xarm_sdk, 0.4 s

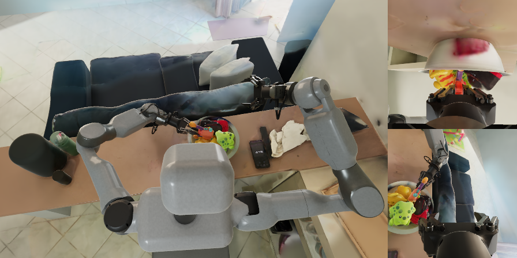R 462 -260 424, 53 49 -70, 79 1 61, 89. L 433 -84 120, -38 -89 -23, 92 -39 -4, 19. Camera -98 -22 1190, 46 -3 -89, -6 -100 0
right.set_servo_cartesian([461.6, -259.6, 423.9, 138.9, -22.4, 109.0])
right.set_gripper_position(846)
left.set_servo_cartesian([433.2, -84.1, 120.4, -171.4, 76.4, 75.7])
left.set_gripper_position(180)

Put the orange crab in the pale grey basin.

right.set_servo_cartesian([461.8, -259.7, 424.1, 138.9, -22.4, 108.9])
right.set_gripper_position(850)
left.set_servo_cartesian([432.7, -86.2, 111.4, -171.5, 76.4, 75.5])
left.set_gripper_position(0)
